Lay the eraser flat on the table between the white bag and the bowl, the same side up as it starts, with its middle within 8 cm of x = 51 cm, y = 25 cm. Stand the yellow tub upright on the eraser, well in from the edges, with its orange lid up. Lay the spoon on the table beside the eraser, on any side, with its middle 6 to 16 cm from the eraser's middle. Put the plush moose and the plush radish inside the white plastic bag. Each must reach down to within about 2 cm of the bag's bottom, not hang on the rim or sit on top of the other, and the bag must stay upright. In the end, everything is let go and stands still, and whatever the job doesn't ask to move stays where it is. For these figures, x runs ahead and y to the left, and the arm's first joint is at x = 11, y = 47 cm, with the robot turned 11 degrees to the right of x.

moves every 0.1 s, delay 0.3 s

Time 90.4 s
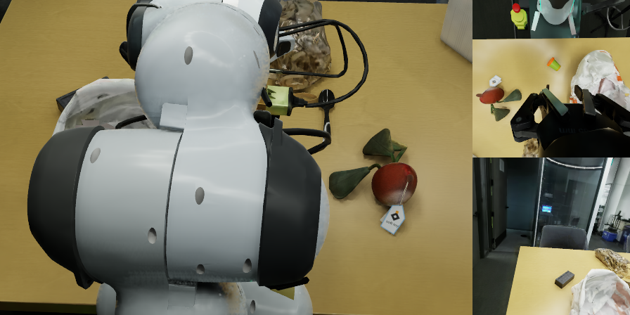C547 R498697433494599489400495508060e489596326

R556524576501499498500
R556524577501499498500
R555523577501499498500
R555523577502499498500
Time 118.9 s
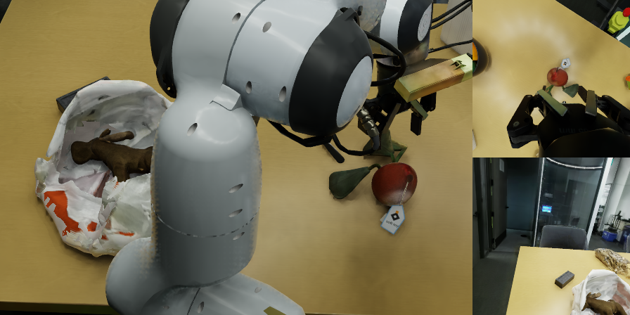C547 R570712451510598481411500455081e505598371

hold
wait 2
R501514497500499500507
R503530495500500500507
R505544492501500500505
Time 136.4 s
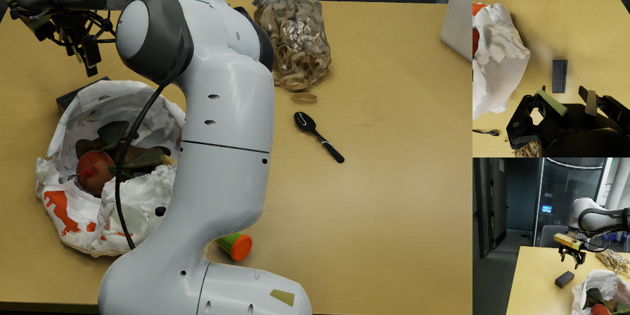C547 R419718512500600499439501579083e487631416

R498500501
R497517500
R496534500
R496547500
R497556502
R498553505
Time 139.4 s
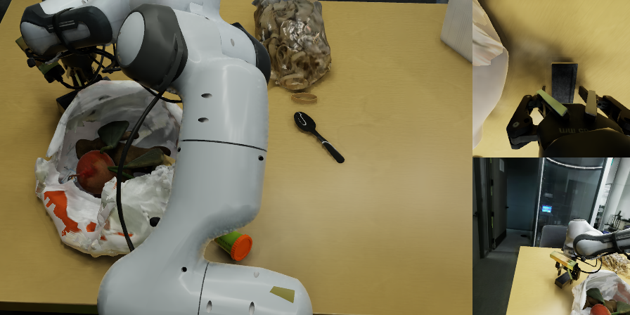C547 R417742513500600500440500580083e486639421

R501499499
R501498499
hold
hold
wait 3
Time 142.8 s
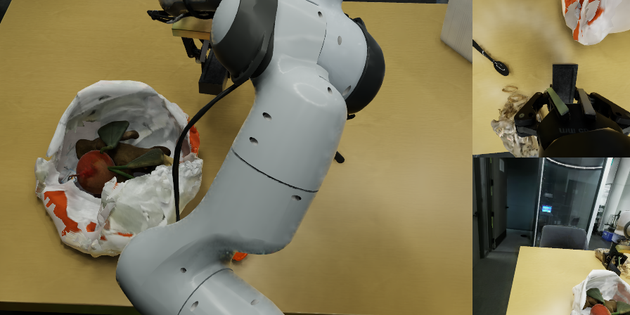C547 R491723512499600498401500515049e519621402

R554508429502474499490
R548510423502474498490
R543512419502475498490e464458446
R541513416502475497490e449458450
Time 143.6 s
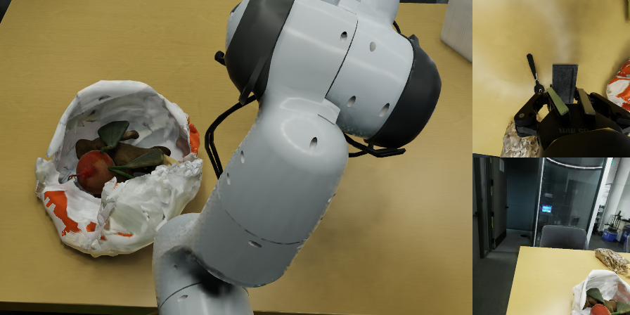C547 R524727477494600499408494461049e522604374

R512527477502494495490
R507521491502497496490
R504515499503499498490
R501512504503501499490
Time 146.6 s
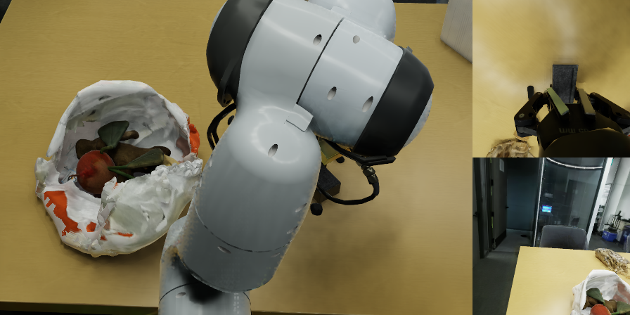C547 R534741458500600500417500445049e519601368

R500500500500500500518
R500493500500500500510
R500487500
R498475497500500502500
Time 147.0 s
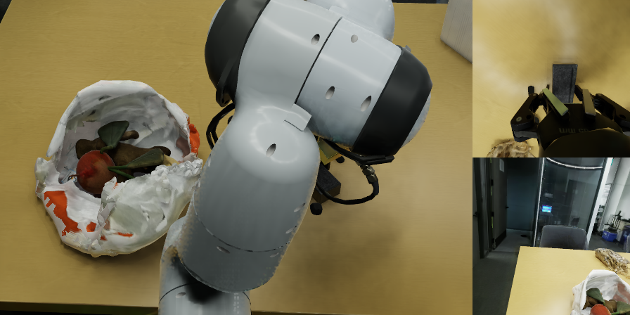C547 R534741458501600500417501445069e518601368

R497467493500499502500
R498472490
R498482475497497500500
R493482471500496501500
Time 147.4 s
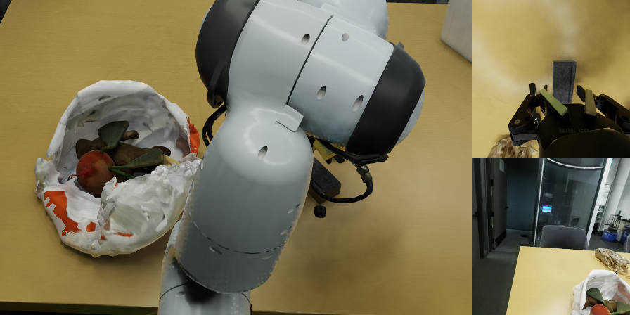C547 R534737459498600503416500446074e514599368

R486472459503494505500
R479467447509492509500
R470463438514490512500
R463468431517489515500
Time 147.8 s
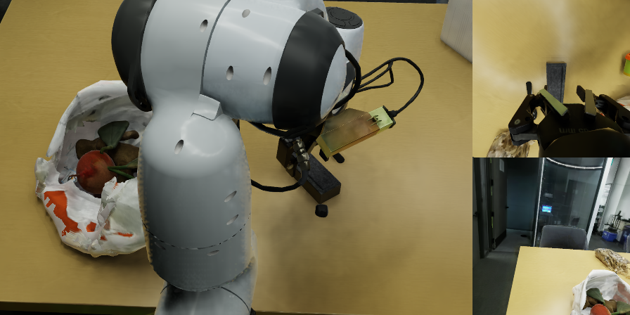C547 R531732454492600503417495445074e494596367

R458476426518489517500
R455483425518489519500
R453486426519489519500
R456488438517491517500
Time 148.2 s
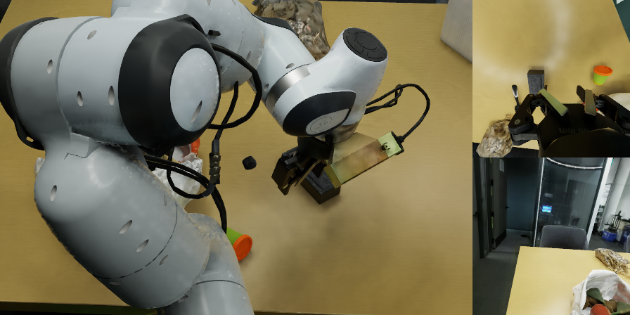C547 R525724436478597512422490439074e468597357

R461489450516492515500
R471491472512495510500
R480493487508496506500
R486494497504497504500
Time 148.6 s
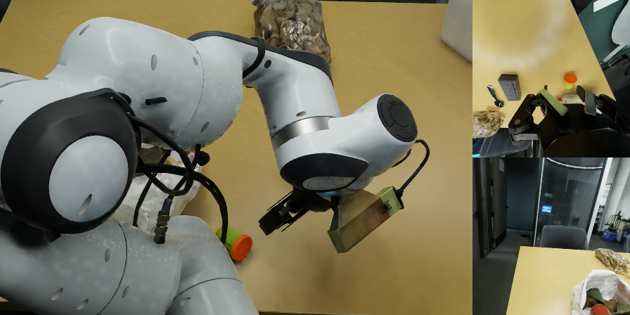C547 R515721414461589524429487431074e454601343

R488495501503497503500
R490495502502497504500
R490496502502497504500
R492497502502498503500
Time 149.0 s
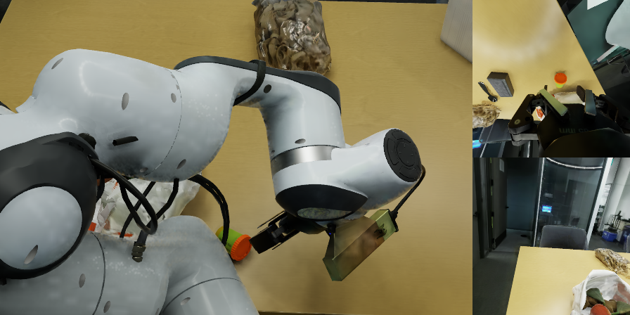C547 R512720408457585529431489429074e448605338

R495498502
R498499502
R499500502
hold
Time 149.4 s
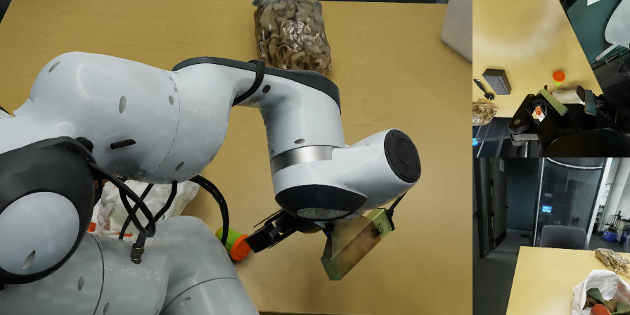C547 R509719408454584529433489427074e448605338

hold
hold
hold
hold
R493515504
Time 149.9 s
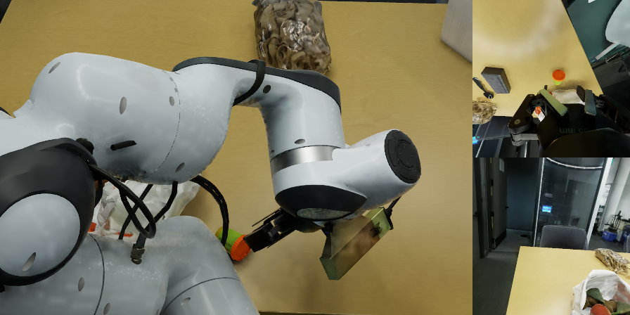C547 R509718408454584530433489427074e448605338

R486529509499501500500
R481541511e468521569
R483548509497501498500e454536585
R487544505497501498500e452544580
R493539502497501497500e458544564
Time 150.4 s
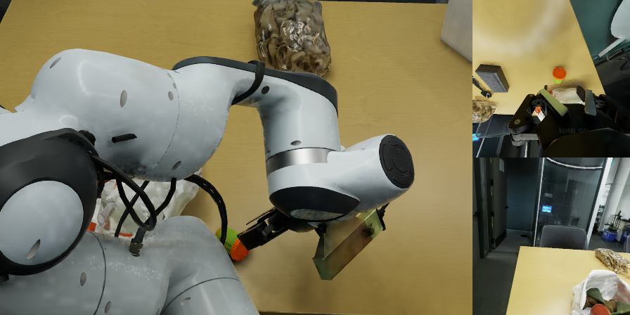C547 R505721411452582531433489427074e446606341

R498529500497501496500e466539544
R500521499498501496500
R501514499498501497500
R502512498498501497500
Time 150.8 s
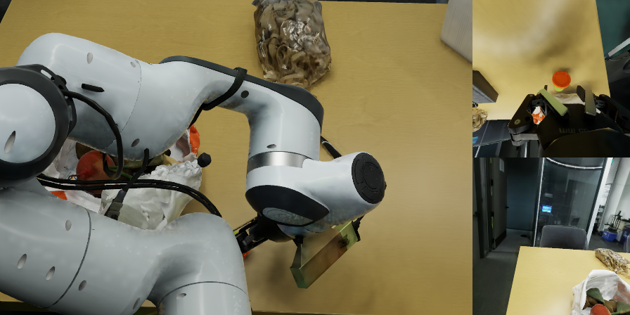C547 R499733415451581531433487427074e437614360

R504508497498501497500
R506506496498501497500
R506504495e495508507
R507504495e497506507
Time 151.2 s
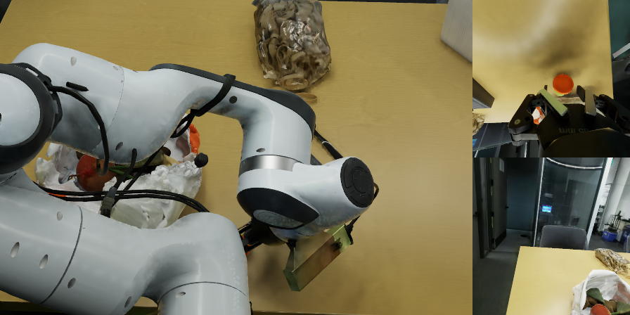C547 R497737416452582531433488427074e432619365

R506504495
R506504495
R505504495
R504503496
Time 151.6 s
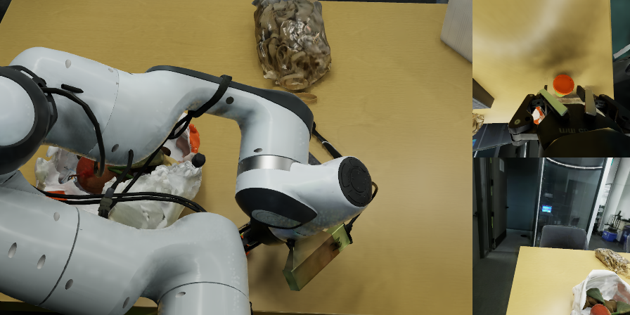C547 R497737416452582531433488427074e431621365

R502501498e499502503
Re501499501
hold
R498499501
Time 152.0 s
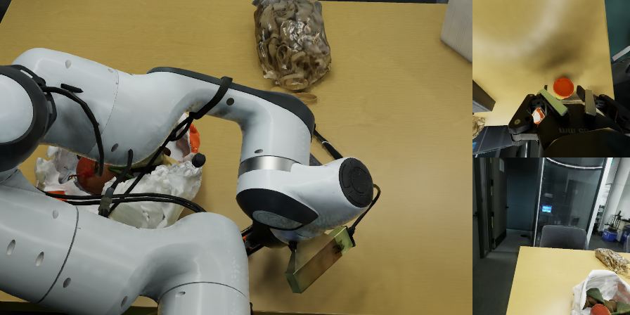C547 R499739415454584529432488428074e430622366

R498499501
R498499501
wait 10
R499499501500500500460
R499499501500500500460
R500499501500500500460
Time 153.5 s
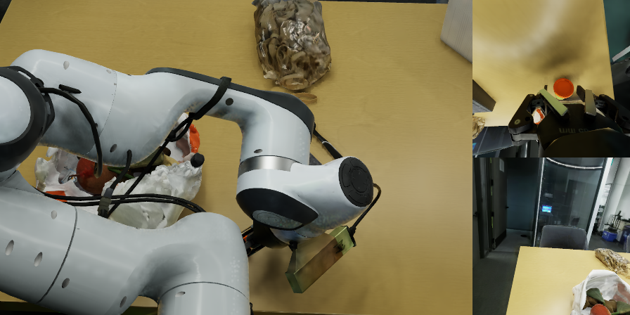C547 R499739415454584529432488427074e429623367

R500500500500501500460
R500500500500501500460
R500500500500501500460
R500496500500500500460e498502498
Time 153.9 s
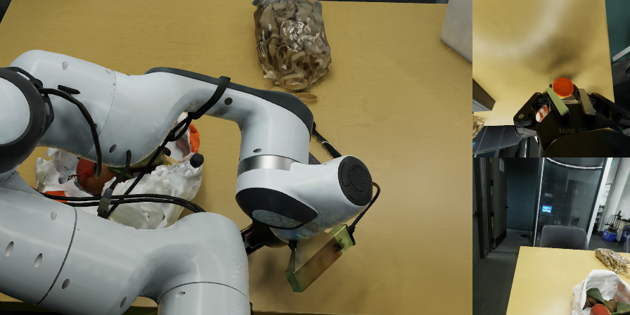C547 R498738415454584529433488427050e429623366

R501491500500500500460e494506496
R503479502498500498490
R504470503495500496490
R512459516486500488490
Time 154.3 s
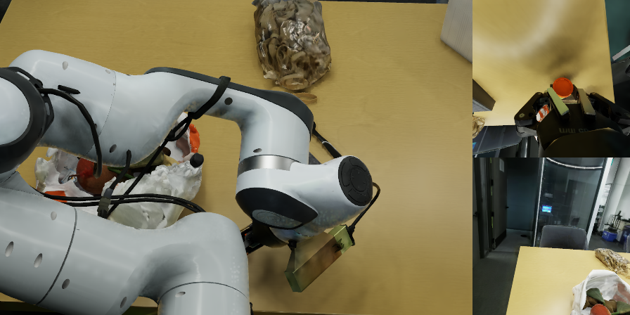C547 R498738416453583530432488427049e429623366

R519453528478500480490
R527455542470501472490
R533460551465502467490
R537471556462503464490e493536550
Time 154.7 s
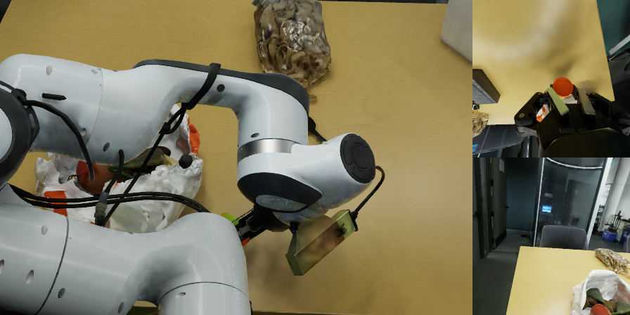C547 R500730419456586526431486429049e426626363

R543481558460503463490e504534570
R548488562460504463490
R552491566462504463490
R552491568463504464490
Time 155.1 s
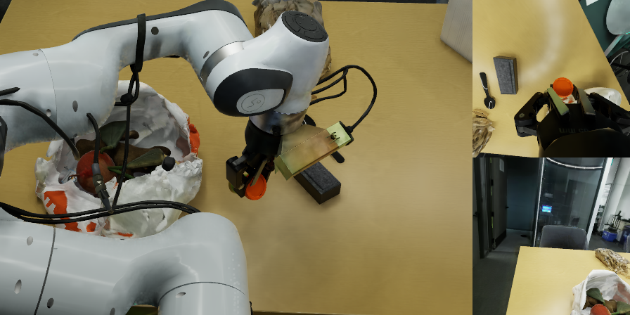C547 R505717433484599496426486435049e421635366

R550490567462504464490
R544490560466503467490
R539490554469503469490
R528493536478502479490e536538550
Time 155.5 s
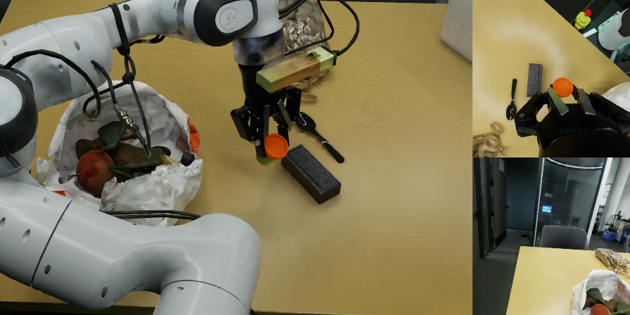C547 R517714452518591462419492441049e426645387

R519495521486501487490e525523531
R511495510492501493490
R505493504496501497490
R503493502497500498490
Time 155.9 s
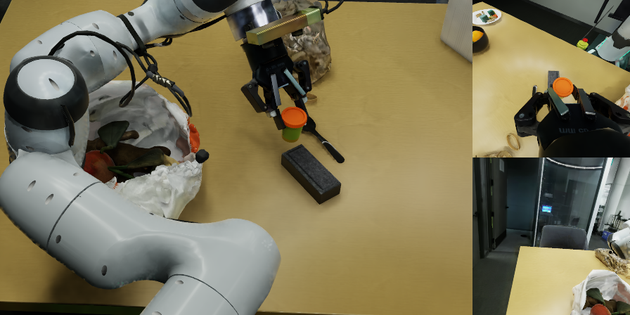C547 R526713466539571441417499445049e435657406

R503495501
R504496501
R504499501
R503500501
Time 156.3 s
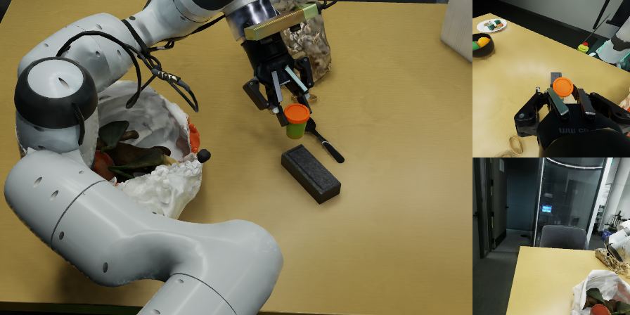C547 R527712467542566438417500445049e437660408

hold
hold
R498502500
R498501500
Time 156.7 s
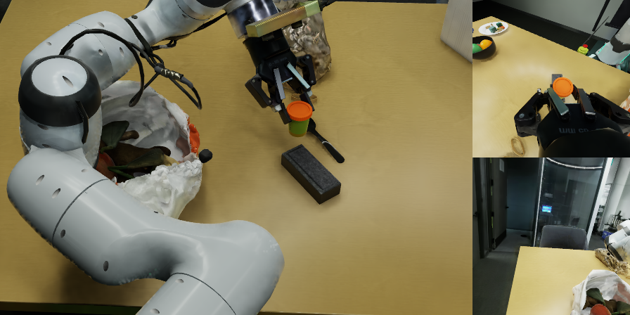C547 R528711468542565437416501445049e438660409

hold
hold
hold
hold
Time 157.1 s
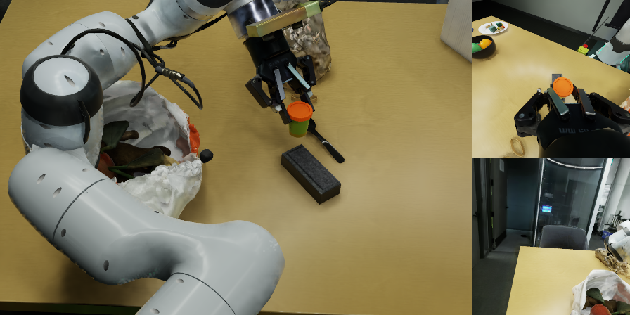C547 R528711468542565437417500445049e439660409

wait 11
Re503485498
Re507471497
Re512458495
R499502502503501502490e517449495
R499501502503501503490e522446494
R500500502503501503490e527446495
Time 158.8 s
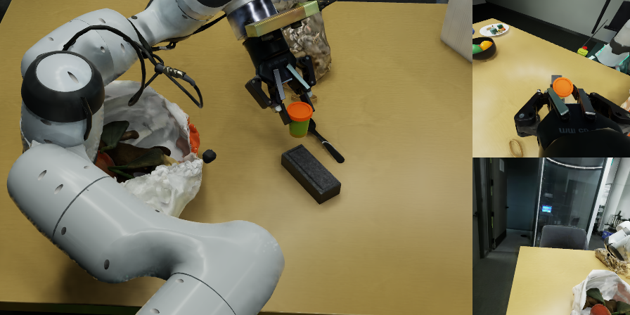C547 R528711467543563436417500445049e439656409

R501500502e531449496
R501501501e529460497
R501502500
R501502499
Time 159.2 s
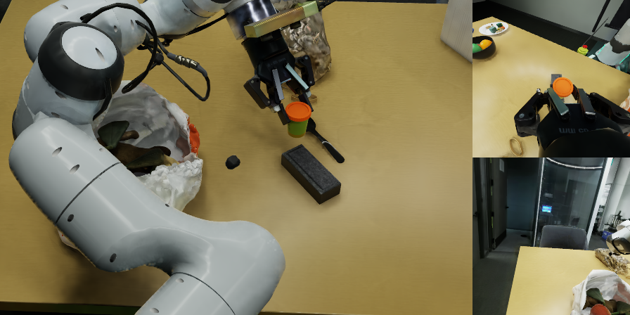C547 R528711467542565437417500445049e444643407

R502503499498499497490
R503504499497499496490
R504503499497499496490
R505501500498499497490
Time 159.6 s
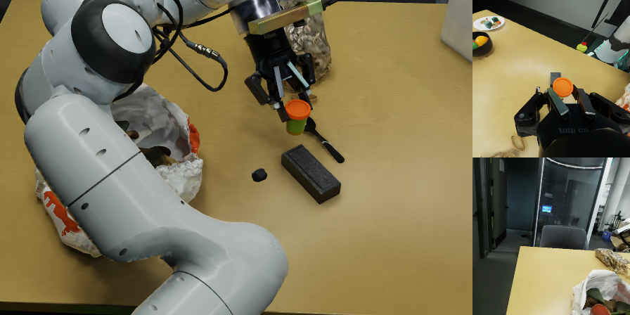C547 R527710468538569438416498446049e451633406

R505500501
R504499501
R503498501
R503497501
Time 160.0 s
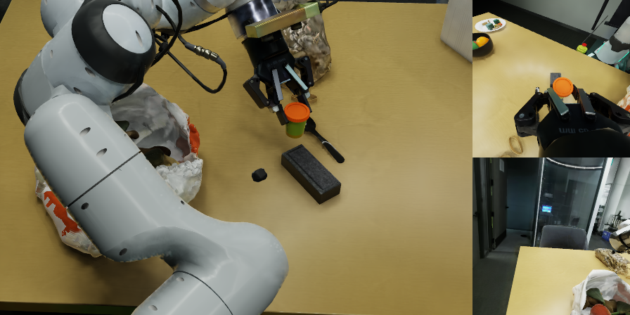C547 R527712467540567437416499445049e451633406

R502496502
R501497502
R499498502
R498499502
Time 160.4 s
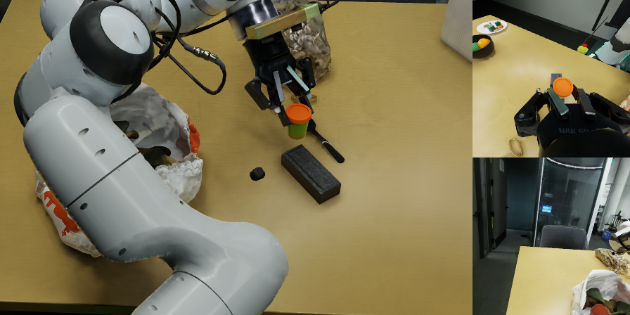C547 R528712467541566437416500445049e450634407

R498499501
hold
hold
hold
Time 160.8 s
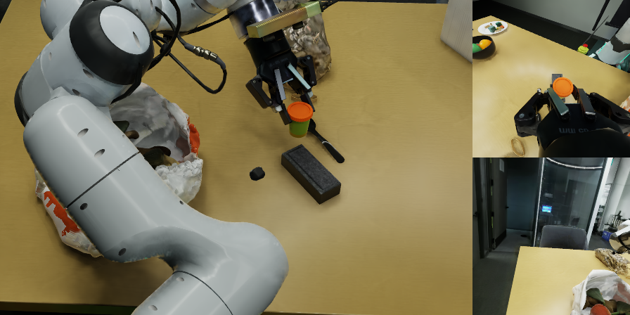C547 R528711468542566437416500445049e450634407

hold
hold
hold
R498500499
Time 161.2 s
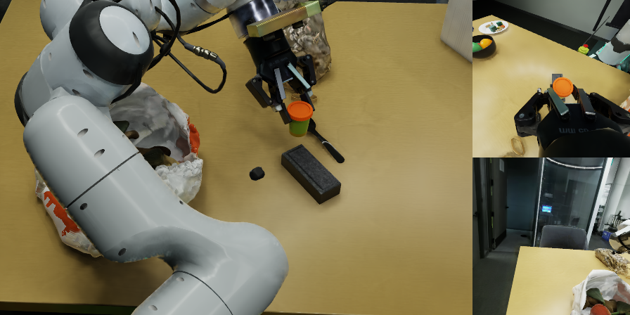C547 R528711468542566437417500445049e450634407

R498500499
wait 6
R506508492
R512515483
R518522476
R522528471
R519529474
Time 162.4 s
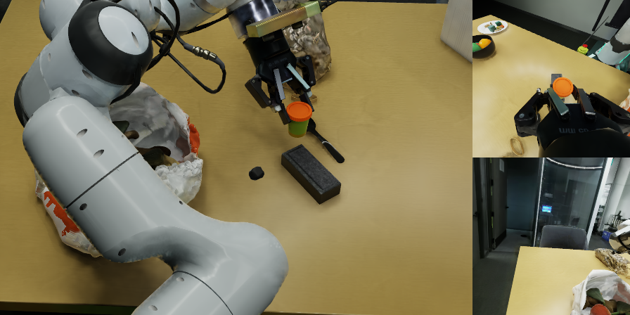C547 R528712467541566437416500445049e450634407

R515529478501500500490
R509525484
R505523490
R502520494
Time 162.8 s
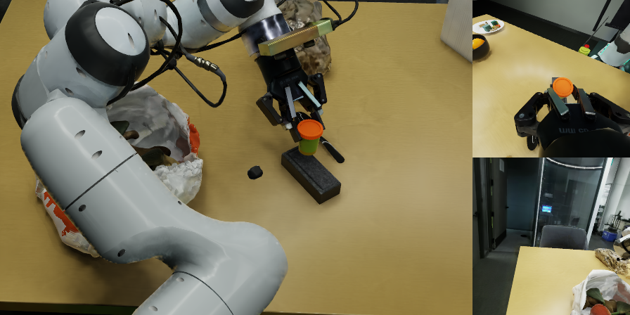C547 R534718461541565436416499446049e449635406

R500519497
R499517498
R500515498
R500513498
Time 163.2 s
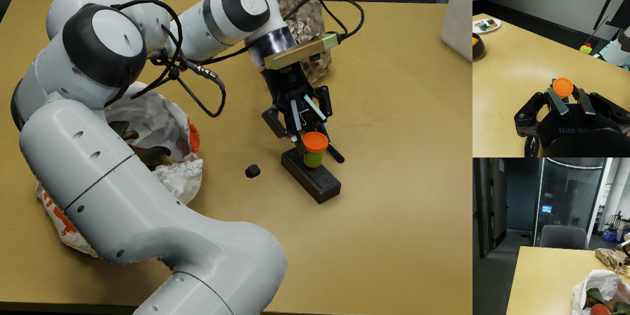C547 R536722458540565435415500447049e448636406

R500512498
R500511498
R500510498
R499509498
